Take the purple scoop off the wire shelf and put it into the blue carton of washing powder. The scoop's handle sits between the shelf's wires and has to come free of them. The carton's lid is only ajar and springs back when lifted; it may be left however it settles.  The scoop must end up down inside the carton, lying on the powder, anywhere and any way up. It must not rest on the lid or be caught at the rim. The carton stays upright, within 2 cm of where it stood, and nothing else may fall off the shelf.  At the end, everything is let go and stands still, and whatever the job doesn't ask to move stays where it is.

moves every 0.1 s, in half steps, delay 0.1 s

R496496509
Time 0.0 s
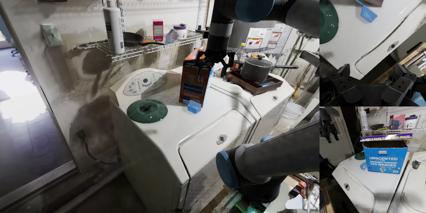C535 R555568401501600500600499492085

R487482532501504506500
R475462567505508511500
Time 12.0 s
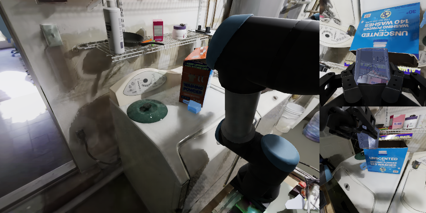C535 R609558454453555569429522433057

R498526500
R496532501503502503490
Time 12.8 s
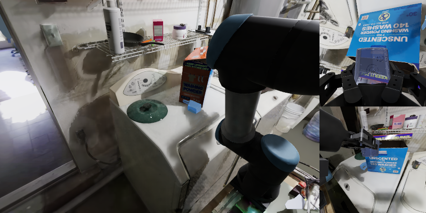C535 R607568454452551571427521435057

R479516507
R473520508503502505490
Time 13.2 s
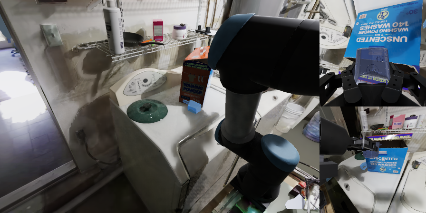C535 R604571455451549572426521436057

R474506510
R468506512502502501490
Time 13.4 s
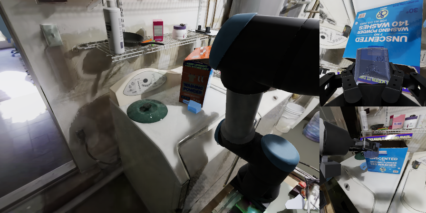C535 R602571456451548573426521436057

R476506510
R476504510
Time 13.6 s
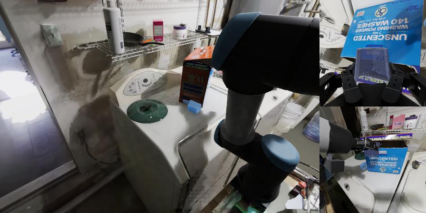C535 R599572457452548573425521437057

R474500512
R468500512500502498490
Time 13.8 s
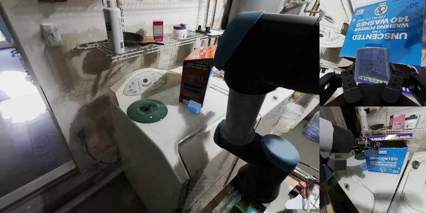C535 R597572458452547574425521437057

R476502510
R479494507500502498490
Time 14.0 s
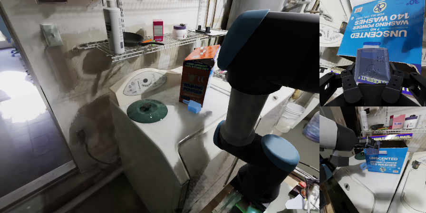C535 R594572459452548574425522438057

R481488508499502496490
R476480510499504494490
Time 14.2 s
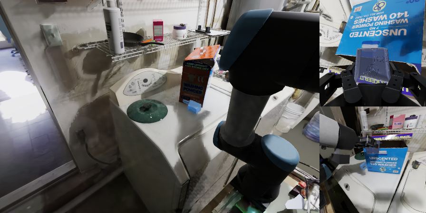C535 R593571460453548574425522438057

R479484509501504494490
R479482509501504494490
